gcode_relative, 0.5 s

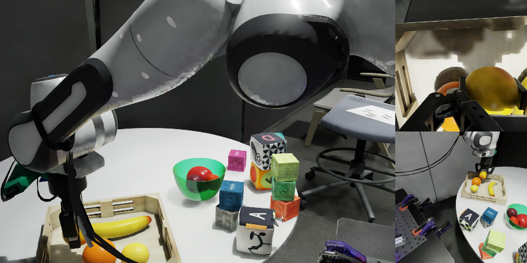R 717 -20 69, -3 -1 -100, 51 -86 -1, 56. Camera 234 547 570, 32 -88 -35, -94 -34 0

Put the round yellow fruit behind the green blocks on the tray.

G91 G1 X0.3 Y0.8 Z-18.5 A-0.1 B0.0 C-0.1 S16.8
